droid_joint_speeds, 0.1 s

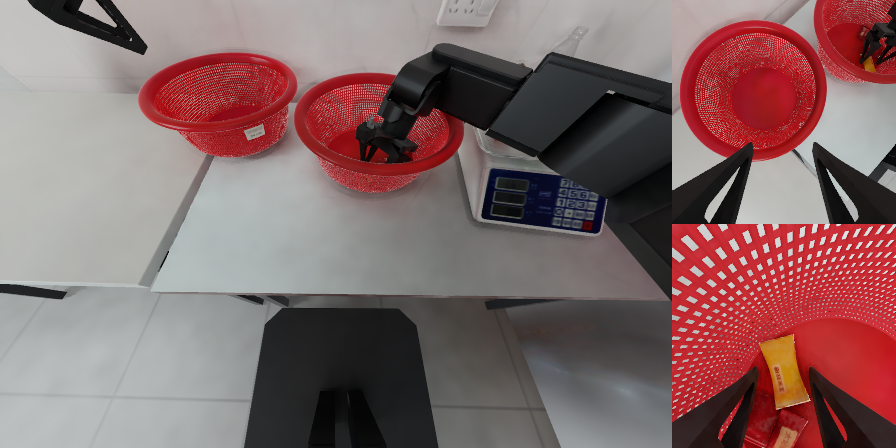R joints -75 22 79 -66 -74 87 64, 545 -62 27, -27 31 -91, 77 64 -1, 57. L joints 81 -61 -54 87 94 -20 -88, 593 331 244, 36 -36 -86, -71 -70 0, 66. Torso joints 160. Base. Camera 221 25 348, 49 0 -87, 1 -100 1

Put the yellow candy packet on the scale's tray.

[0.11, -0.02, -0.14, 0.03, 0.13, 0.06, 0.03, 0.42, 0.00, 0.00, 0.00, 0.00, 0.00, 0.00, 0.00, 0.35, 0.000, 0.000, 0.000, 0.00]
